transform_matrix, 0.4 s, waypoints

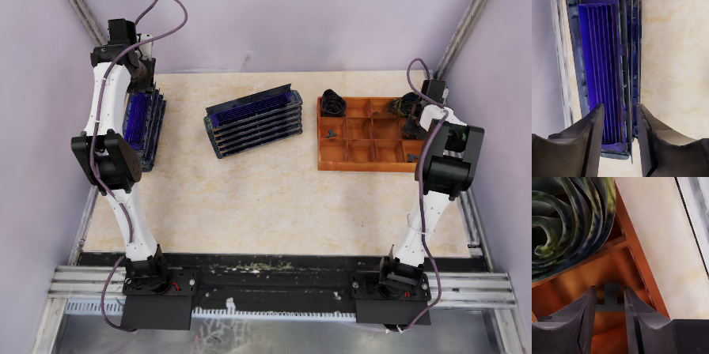R 481 -448 26, 51 -25 -82, -44 -90 0, 26. L 510 384 209, 55 18 -82, 0 -98 -22, 30. Camera -184 -40 956, 48 6 -88, 3 -100 -6
right matrix: 0.739 -0.436 0.513 0.481 -0.355 -0.900 -0.252 -0.448 0.572 0.004 -0.820 0.026; gripper: 0.026
left matrix: 0.836 0.004 0.549 0.510 -0.116 -0.976 0.184 0.384 0.536 -0.218 -0.816 0.209; gripper: 0.030

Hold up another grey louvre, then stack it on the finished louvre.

right matrix: 0.746 -0.436 0.504 0.482 -0.354 -0.900 -0.254 -0.449 0.564 0.011 -0.826 0.021
left matrix: 0.844 0.021 0.536 0.515 -0.108 -0.972 0.209 0.392 0.525 -0.234 -0.818 0.196; gripper: 0.031
